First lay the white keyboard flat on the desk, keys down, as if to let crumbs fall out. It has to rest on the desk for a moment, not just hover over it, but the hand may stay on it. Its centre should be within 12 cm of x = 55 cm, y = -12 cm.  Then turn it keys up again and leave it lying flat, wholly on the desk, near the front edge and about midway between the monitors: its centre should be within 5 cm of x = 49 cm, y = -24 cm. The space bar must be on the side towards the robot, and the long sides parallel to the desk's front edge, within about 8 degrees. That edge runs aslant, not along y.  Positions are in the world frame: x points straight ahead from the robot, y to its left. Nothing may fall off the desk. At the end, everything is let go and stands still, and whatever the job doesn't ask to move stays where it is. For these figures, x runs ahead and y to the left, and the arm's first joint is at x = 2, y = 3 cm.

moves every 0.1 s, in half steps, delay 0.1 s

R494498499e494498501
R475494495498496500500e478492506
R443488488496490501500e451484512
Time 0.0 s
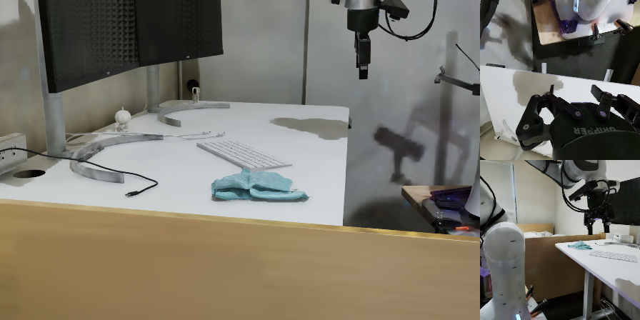C514 R581532593510597521487523403088e690453559

R404482479492484500500e417476518
R364482466488476500500e379470524
R330486455486472499500e343470527
R301498445484468497500e313476527
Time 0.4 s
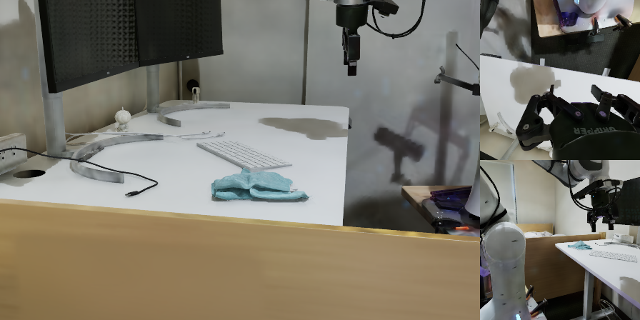C514 R567529589506598519495520402088e679451561

R281512435482466496500e289488523
R266528426482462496500e272506517
R260546417482462496500e266528508
R259564408482460498500e265550499
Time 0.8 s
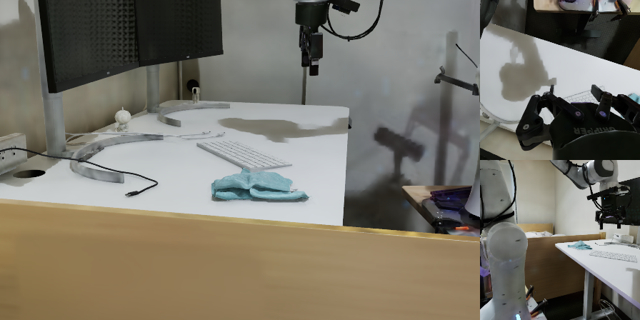C514 R537532579503599513512513402088e654450563

R267580400482460498500e273570491
R281592394484460499500e286588481
R299600396486462499500e305602475
R323600399487466502500e329608469
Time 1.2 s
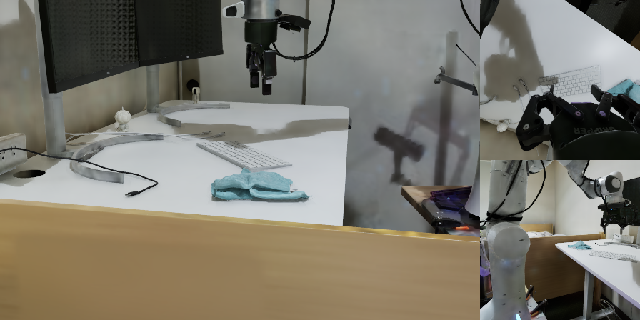C514 R508545563502600506531505405088e626458561

R347596408489468502500e355608469
R373584421491472502500e384600470
R401566437493478503500e411586474
R427542457495484503500e439562479
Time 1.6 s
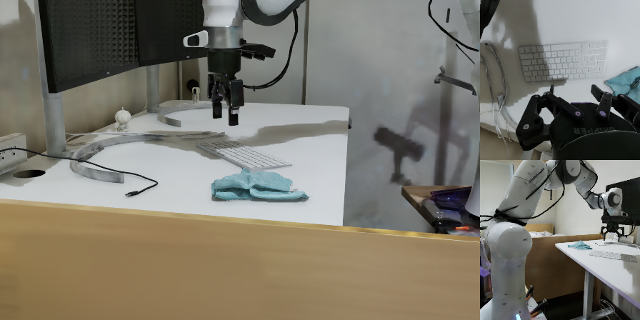C514 R490560550502600501544500410088e608471558

R451518478497490504500e464540487
R469500490497494504500
R482490496
R488490500
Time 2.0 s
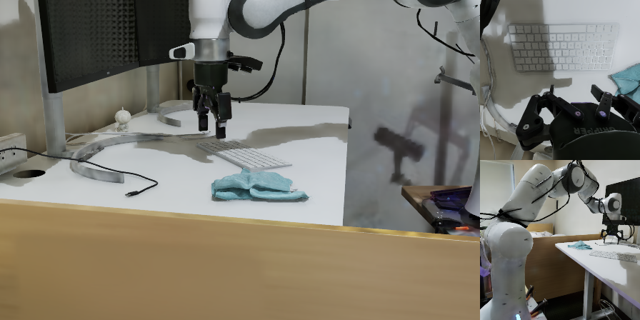C514 R485564547501600501546500411088e602476556

R492492498
R494496499
R496498497
hold
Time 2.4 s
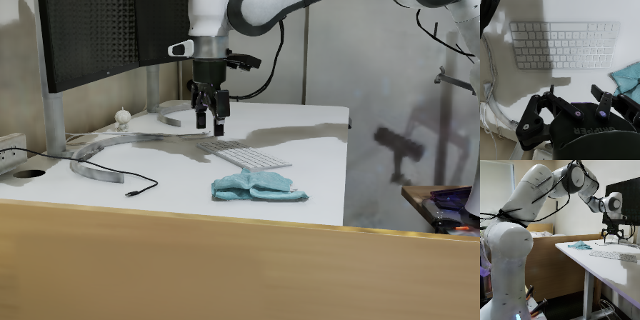C514 R484562547500600500547500412088e602477556

hold
hold
hold
R504498503
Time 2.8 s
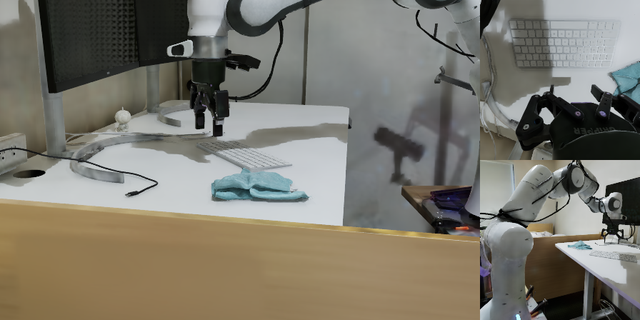C514 R484563547500600500548500412088e602477556

R504498503
hold
hold
hold
R500522508
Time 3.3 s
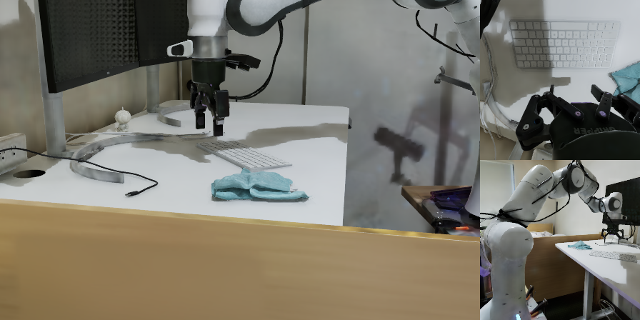C514 R484563547500600500548500412088e601477556

R499544516
R497570524
R494590531
R493576525
R492560517
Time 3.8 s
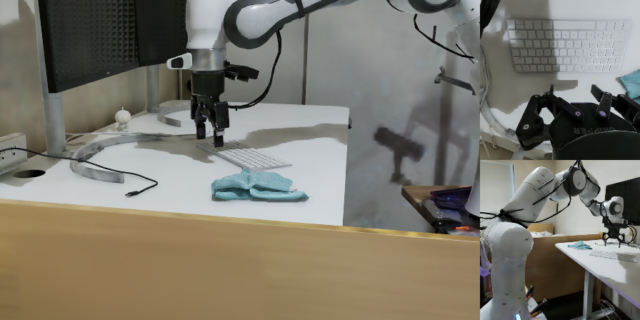C514 R484573551503600501548499412088e600480556

R494542509
R503526507499500506500
R513518509499500506500
R525512515
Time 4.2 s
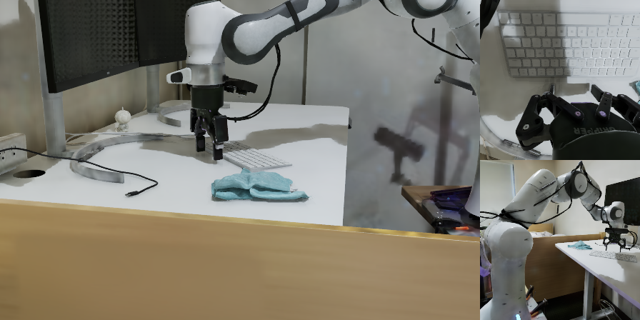C514 R484578552503600501548499412088e598481557

R536506522
R557498530
R572492535
R588492540497502505500
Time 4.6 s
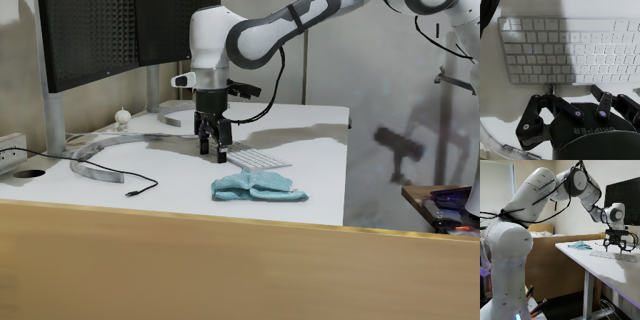C514 R488580555502600501547500412088e601478558

R596492542
R602492541497504504500
R604492540
R603494537
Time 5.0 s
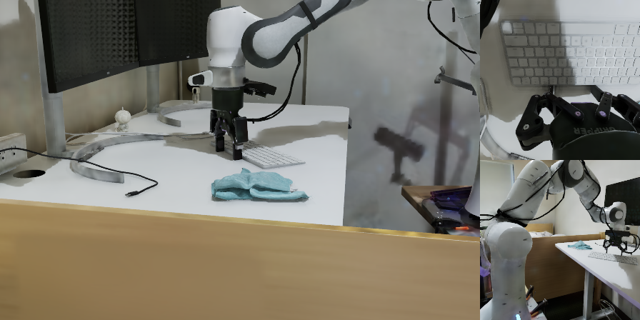C514 R498580562503600501546499411088e608470560

R601494535499502506500
R601494535499502506500
R601494535499502506500
R601494535499502506500
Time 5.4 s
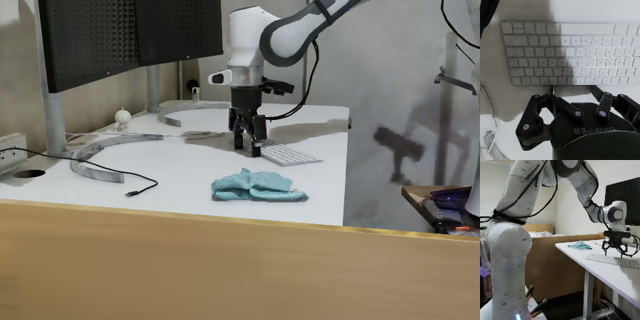C514 R509580568503600500544499410088e616464562

R601494535499502506500
R601494535501502506500
R600494532500500508500
R600492532500500508500
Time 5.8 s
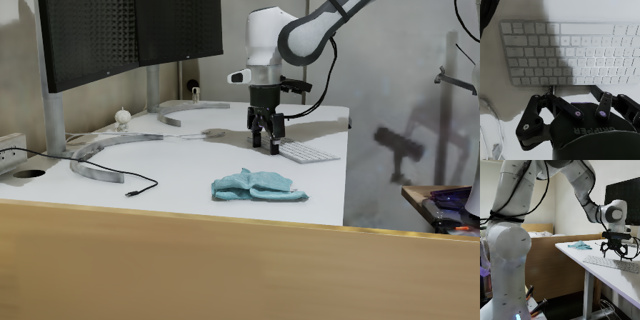C514 R521580574503600500542498409088e624459563

R599492534501500506500
R594492531501500506500
R586492530503500507500
R562494519503498507500
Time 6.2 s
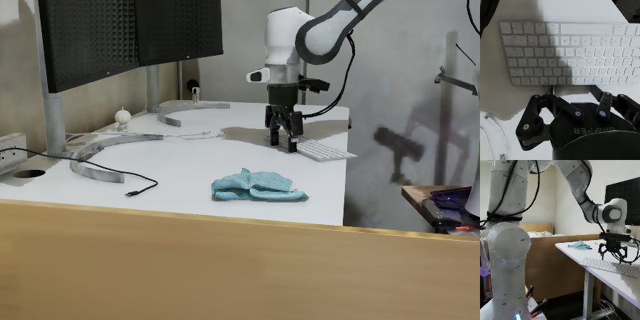C514 R533579579504600498540497409088e632455565

R541494510505496507500
R524496503505496507500
R516496503505496507500
R512476502512494511500
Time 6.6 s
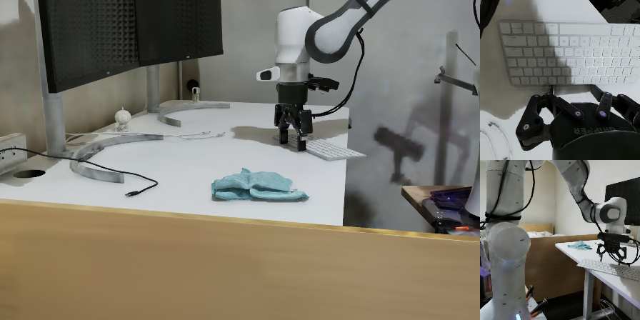C514 R536579580503600498540497408088e636453565

R508454502517494516500
R521434488528494522500
R532422472537494528500
R557434450541494531500
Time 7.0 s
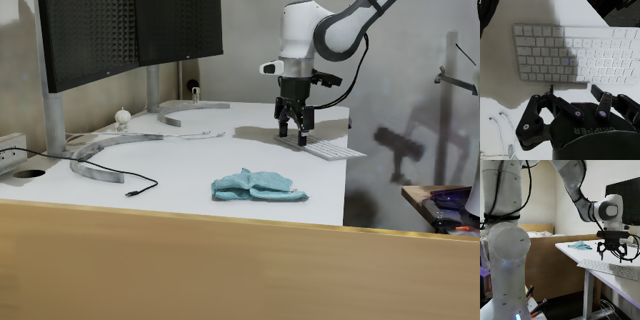C514 R536573582496599510544510411088e643451565

R577450434542494533500
R571470443531496529500
R576476446529496528500
R578478448533496529500
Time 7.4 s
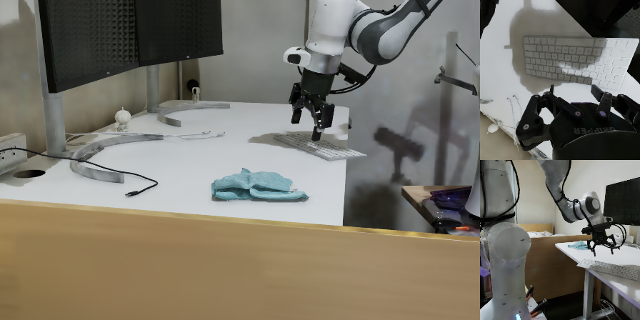C514 R545567573484595528545532417088e658449563

R563480460527496526500
R566478456529496528500
R570476457532496531500
R559478469529496526500
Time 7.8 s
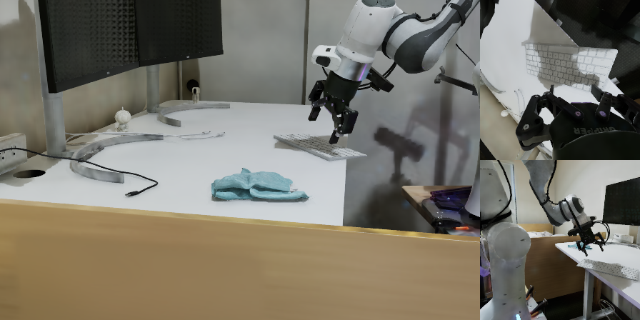C514 R553565566473587541543549424088e670449560

R568476467533496527500
R572472468537496528500
R560472477532498525500
R562474474535496530500
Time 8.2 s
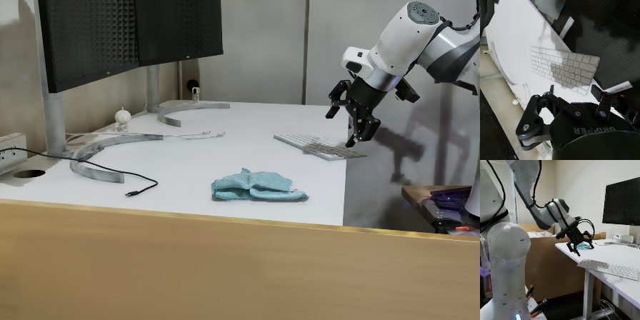C514 R562563559463577552540564434088e681451557

R562476474540496533500
R562486474546494536500
R560496474549492539500
R548510485549490539500
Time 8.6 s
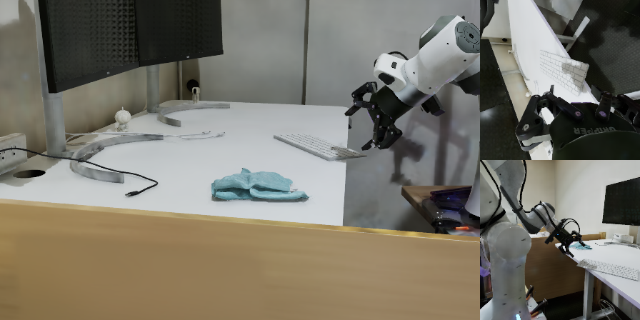C514 R571562554453560565532580449088e688453553

R538520493547490538500e444490462
R527536499546490536500e381480455
R516552501544490533500
R511562496539490528500
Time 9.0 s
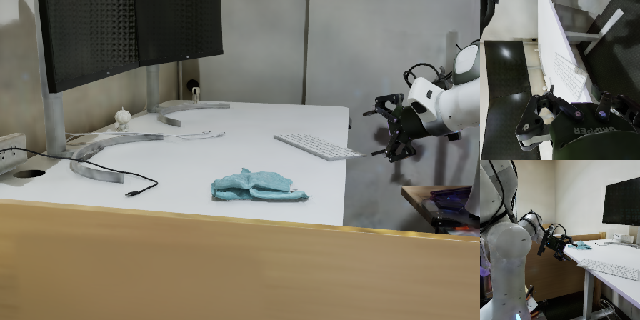C514 R578563556441529575516596476088e679452549

R506570489530492524500
R501576484524492521500
R498584481521494518500
R491586496511496508500
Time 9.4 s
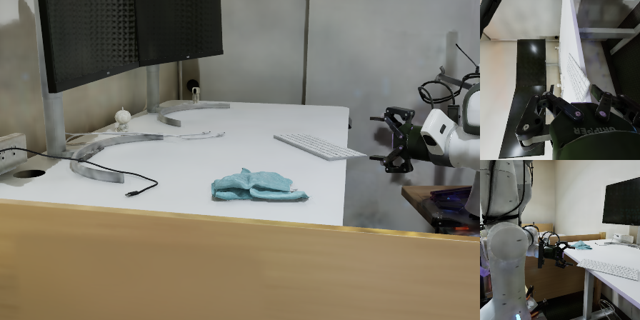C514 R578565559435502576500600498088e647453546

R488586508504498501500
R483560515
R477530514497496504500
R476510509497494505500
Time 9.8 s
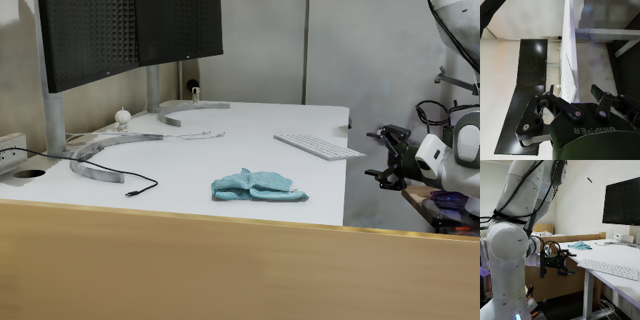C514 R577575563436500577503600502088e621462548

R476500507496494507500
R478500508494494507500
R480500510495496505500
R482500511495496505500
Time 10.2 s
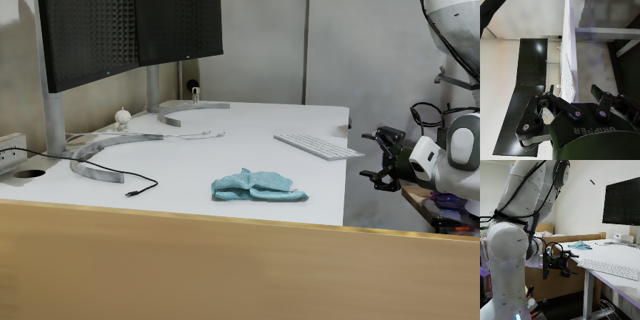C514 R575576564436500577502600502088e619463549

R481500512495496505500
R484500507495494503500
R489502504495494503500
R492502498495494503500
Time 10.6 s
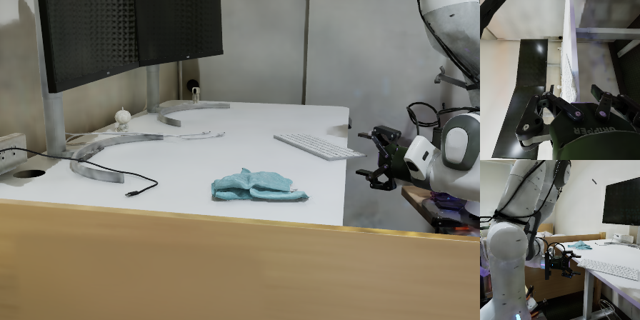C514 R573575567436499577501600502088e619463550

R493502496493494503500
R493502494493494503500
R493502494493494503500
R495502497493494503500
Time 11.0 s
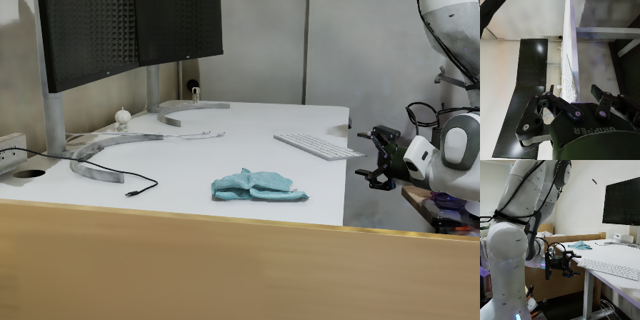C514 R573576566435499576501600502088e619463550

R498500498496496501500
hold
hold
hold
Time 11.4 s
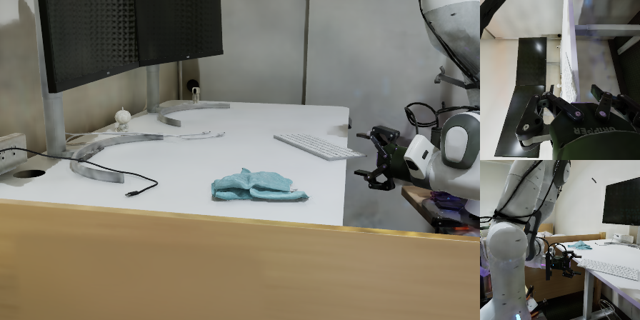C514 R572576566434500575500600500088e620462550

hold
hold
hold
hold
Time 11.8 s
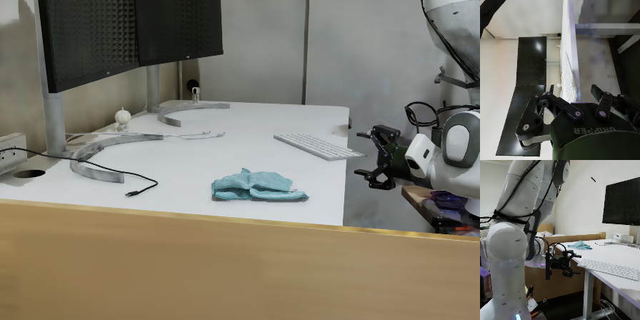C514 R572575566434500575500600500088e621462550

R500502500500500500460
R500502500500500500460
R500502500500500500460
R500502500500500500460
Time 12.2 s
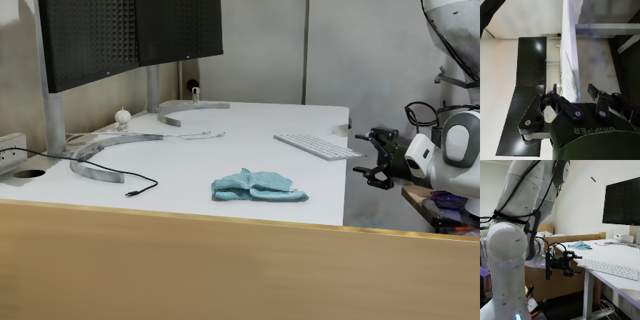C514 R572575566434500575500600500071e621462550

R500502500500500500460
R500502500500500500460
R500502500500500500460
R500502500500500500460
